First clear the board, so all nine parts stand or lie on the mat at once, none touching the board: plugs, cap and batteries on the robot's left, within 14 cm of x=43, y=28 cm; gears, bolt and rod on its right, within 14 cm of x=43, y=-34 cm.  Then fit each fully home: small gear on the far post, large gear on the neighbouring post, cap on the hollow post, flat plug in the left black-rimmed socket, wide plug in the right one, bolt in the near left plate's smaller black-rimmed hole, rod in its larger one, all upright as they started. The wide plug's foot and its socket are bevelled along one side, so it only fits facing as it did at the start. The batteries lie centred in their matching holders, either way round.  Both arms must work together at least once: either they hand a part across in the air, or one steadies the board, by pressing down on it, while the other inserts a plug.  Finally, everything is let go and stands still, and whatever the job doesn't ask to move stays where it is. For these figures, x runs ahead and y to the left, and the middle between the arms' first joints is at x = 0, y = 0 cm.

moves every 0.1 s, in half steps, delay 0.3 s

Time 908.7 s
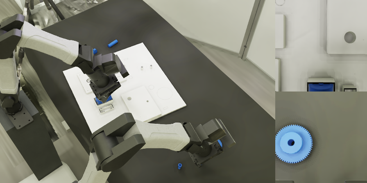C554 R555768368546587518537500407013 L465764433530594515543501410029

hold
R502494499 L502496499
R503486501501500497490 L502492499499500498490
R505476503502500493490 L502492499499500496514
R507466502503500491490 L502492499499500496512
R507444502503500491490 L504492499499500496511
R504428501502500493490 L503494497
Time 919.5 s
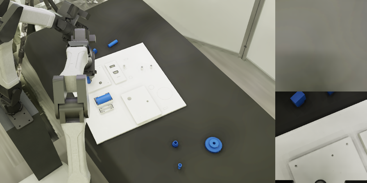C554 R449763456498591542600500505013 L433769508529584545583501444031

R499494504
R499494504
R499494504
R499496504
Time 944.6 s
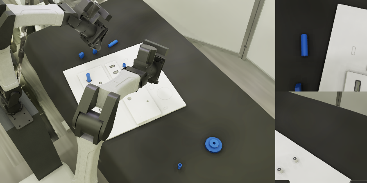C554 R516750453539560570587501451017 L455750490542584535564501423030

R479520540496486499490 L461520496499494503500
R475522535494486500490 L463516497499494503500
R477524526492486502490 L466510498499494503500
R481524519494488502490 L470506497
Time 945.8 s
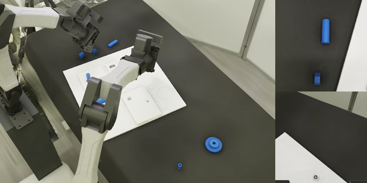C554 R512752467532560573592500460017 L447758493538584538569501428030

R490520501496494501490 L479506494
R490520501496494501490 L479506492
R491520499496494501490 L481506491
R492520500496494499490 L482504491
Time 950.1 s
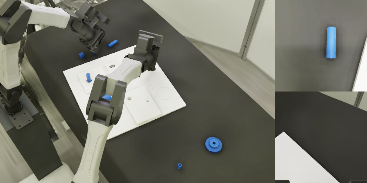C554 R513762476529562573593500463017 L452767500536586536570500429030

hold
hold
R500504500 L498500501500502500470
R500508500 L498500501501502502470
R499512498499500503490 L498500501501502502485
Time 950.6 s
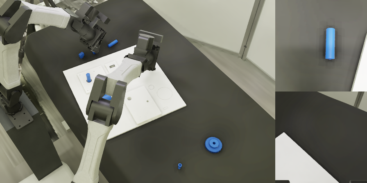C554 R513762476529562573593500463017 L452766500537586536570500429030

R499516498 L498500501503502501494
R499520498496500501490 L498500501500502500494
R499520498 L500500500500502500494
R499514498
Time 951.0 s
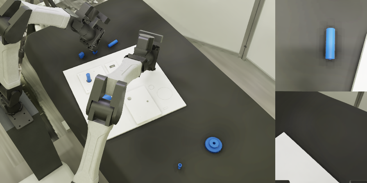C554 R513762476529562573593500463017 L452766500537586536570500429007

R499510498
R499510498
R499510498
R499510498
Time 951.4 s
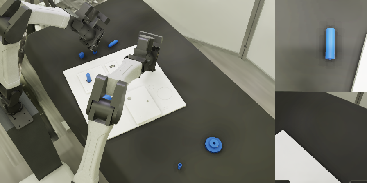C554 R513763476529563572593500463017 L452766500537586536570501428007

R499510498
R500510500
R501508502500500500490
R501508502
R501508502500502500490
R501508504502500499490
R501508504
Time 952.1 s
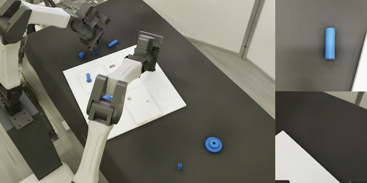C554 R513763477529562573593500463017 L452766500537586536569501428007

R501508502
R500504500500500500490
R501502502502500499490
R501500504
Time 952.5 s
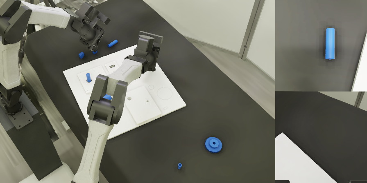C554 R514764478529561574593500463017 L452766500537586536569501428007

R501498504502500499490
R501494504504500499490
R501490504
R501488504
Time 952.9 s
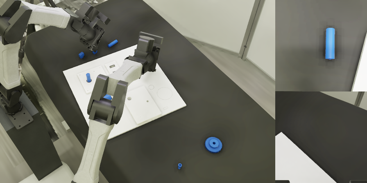C554 R514765478530561574593499463017 L452766500537586536569501428007

R501488502
R501488504
R501490502
R501492502
R501496502
hold
R500500500501500502490
R500502500
R500504500
R499508498
R499512498499500503490
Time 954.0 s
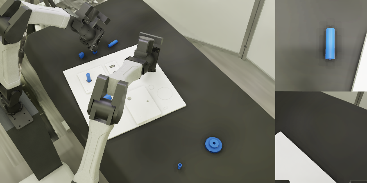C554 R514766478530561574593499463017 L452766500537586536569501428007

R499514496
R499516496
R499520496497500503490
R499518496
R499518496
R499518496
R499518496
R499518496
R499518496
R499516496
R499516496
R499516496
R499514496
R499514496
R497512497
R499510496
R499506496
R499502496
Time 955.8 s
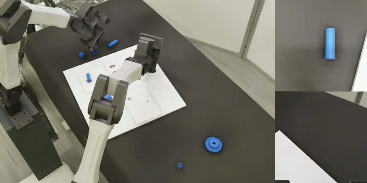C554 R514767478530561573593499463017 L452766500537586536569501428007

R499502496
hold
R499502496
R499502496
R497502499
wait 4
R499498498 L500494500502500499494
R499494498 L501486502503500497494
R500492500500500500521 L501476504505498496494
R500492500501500497521 L504464505506498494494
R500486500501500497519 L503442503506500494494
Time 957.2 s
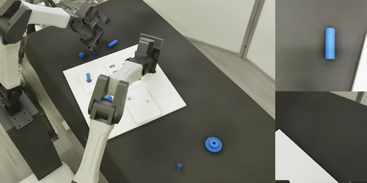C554 R514768478529561573593500463017 L452766500537586536569501428007

R503480501 L504416501506500494494
R503472503505502496500 L515404481506508494494
R505466503505502496500 L528402462506516494494
R505462503507502496500 L532420448505520494494
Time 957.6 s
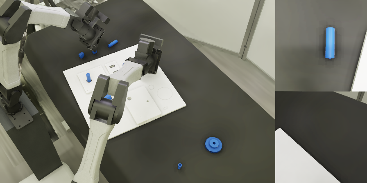C554 R514768478529562573593501463038 L452765500536586535569501428007

R506454505506502494500 L536446434503524497494
R506448505508502493500 L535464426502526499494
R506438506510502493500 L535474418499530503494
R506440506510502493500 L523476440500522500494
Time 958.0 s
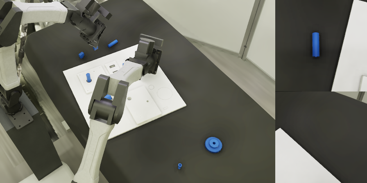C554 R513768478528562573593501463038 L455754494539586534564501424007

R501426491510502493500 L524478444501520497494
R495412478510502493500 L528482437499522498494
R494404475510502493500 L527486433499524498494
R503392463510506493500 L516498451499518498494
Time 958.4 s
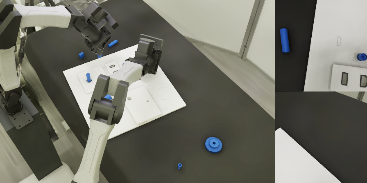C554 R513768477528562573593501463038 L460754483540588527554501416007

R512388446508512493500 L505508475499508498494
R516394438506514494500 L496518489
R522408430505518494490 L488520487
R534426420503524495490 L483520485
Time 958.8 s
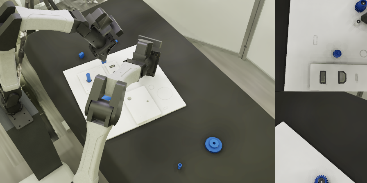C554 R511765471528564572593501463038 L465754475542588523545501411007

R540442408501526496500 L483516485
R539446429502524493500 L485512486
R537444430502522493500 L485512486
R534442427500524494500 L485512486
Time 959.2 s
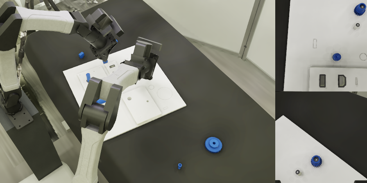C554 R510759460529567568591502459027 L466754475544587523545501411007

R535442411500526494500 L488508489
R536440434504522492500 L495500491
R537444430504522492500 L500494494
R532448423500522494500 L501492496
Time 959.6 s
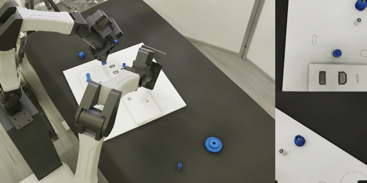C554 R512760448533571562587502451028 L465756474542588522545501411007

R532454408498524494500 L501494497
R533450433501522491500 L500494500
R533450431501522491500
R530454423500522494500
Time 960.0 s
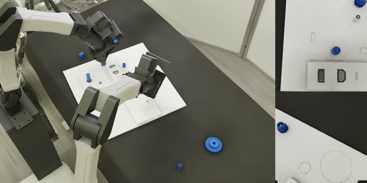C554 R514759436536574556583503444028 L464756474542588522544501410007

R531456406498524494500
R532456429502522493500
R532456429501520491500
R528460424500520494500
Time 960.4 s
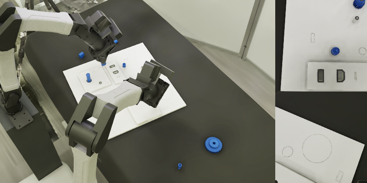C554 R516758424539578550578502437028 L465756474543588522544501410007

R529462407496522495500
R528460430500520494500
R527460433502518493500
R525464425500520494500
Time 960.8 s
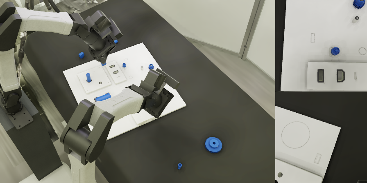C554 R518758412540580544571502430028 L465756474543588522544501410007

R525468406497522497500
R522466430500516494500
R523466432500516494500
R520470424499516496500
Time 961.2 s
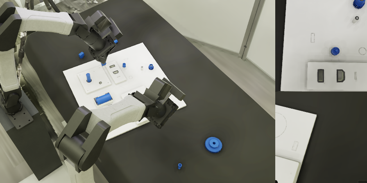C554 R521757400542583537564501424028 L465756474543588522544501410007

R522472409497518497500
R520470431500512494500
R517470434500510494500
R516472426499510496500
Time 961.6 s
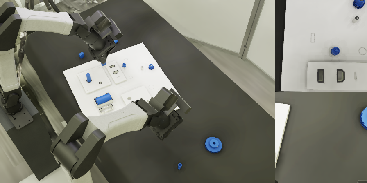C554 R523756388542586530556501417028 L465756474543588522544501410007

R518474410495512497500
R518474431496508495500
R515480441498506494500
R512486446498504494500
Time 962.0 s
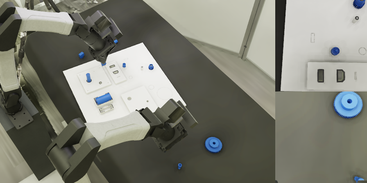C554 R525756376541588524548502412028 L464756474543588522544501410007

R512490444496504495500
R510488451496504493500
R510486459498502492500
R507482470498500492500
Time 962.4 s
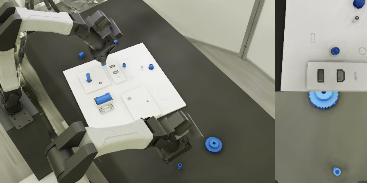C554 R526757366540589520541502409028 L464756474543588522544501410007

R509486481499498490500
R507490487499496490500
R509494489499498490500
R513494489500498487500
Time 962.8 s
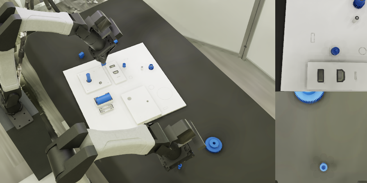C554 R527758362539590518539502408028 L464756474543588522544501410007

R514496491500498487500
R512498490499498490500
R512492492499498490500
R514488491499498490500
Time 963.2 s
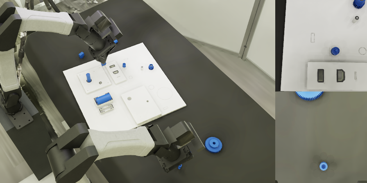C554 R526761361539590518539502408028 L464756474543588522544501410007

R513486489497498490500
R512486490497498490500
R514486491497498490500
R514486491497498490500
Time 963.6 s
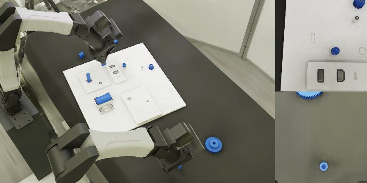C554 R526761361539590519539502408028 L464756474543588522544501410007

R512486492497500490500
R508488493500500492500
R507488496500500494500
R505492494
R501496497
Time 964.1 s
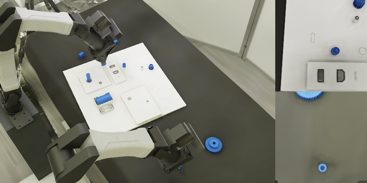C554 R527761361540590519540501409028 L464756474543588522544501410007

hold
hold
hold
hold
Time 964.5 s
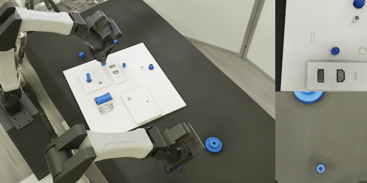C554 R527760360542589519541501409028 L464756474543588522544501410007

hold
R518502509 L517500507
R535504516 L532500515
R536502516 L535498516
R542508520 L537512518
R542512520 L529526512
R541516518 L526532511
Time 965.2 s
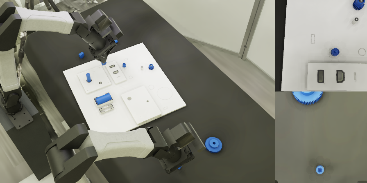C554 R528761361541589519541500409028 L466754474543588522544501410007

R535516516 L526528511
R530510516 L526520511
R527508512 L526520509
R523510512 L521524508
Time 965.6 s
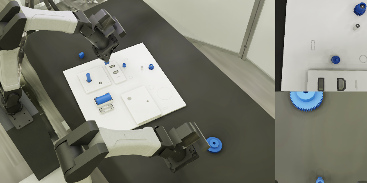C554 R532763362542589519541500409028 L468756476542588522544501410007

R520514510 L519528507
R515520508 L516532503
R510522505 L511534503
R506520505 L508532500
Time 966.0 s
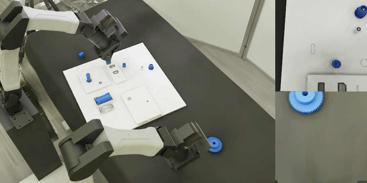C554 R534765363542589519541500409028 L470757477543587522544501410007

R503520501 L506532498
R501518502 L504532499
R501518502 L504532499
R501518502 L504532499
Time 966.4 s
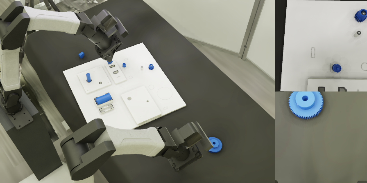C554 R536765364544588520541500409028 L471757477545587523544501410007

R501518502 L503526497
R501512502 L503512497
R503504503
R505498503
